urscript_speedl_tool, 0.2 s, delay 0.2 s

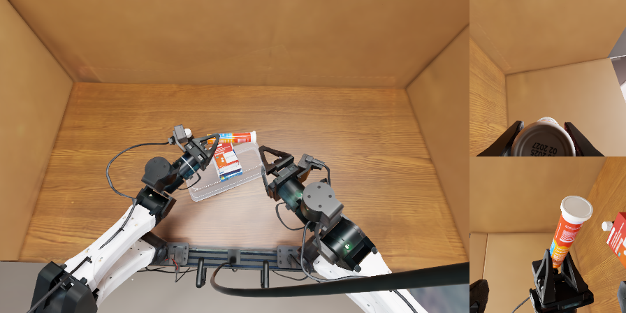R 64 529 223, -56 19 81, 14 98 -13, 89. L -60 564 306, 72 -5 70, 8 -99 -15, 28. Camera 874, -1 91 41, 100 2 0

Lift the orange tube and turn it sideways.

speedl(in_tool([0.007, -0.003, 0.016, 0.11, -0.02, 0.23]), a=5) # right
rq_move(0) # right
speedl(in_tool([-0.031, -0.016, 0.014, -0.06, -0.13, -0.08]), a=5) # left
rq_move(189) # left
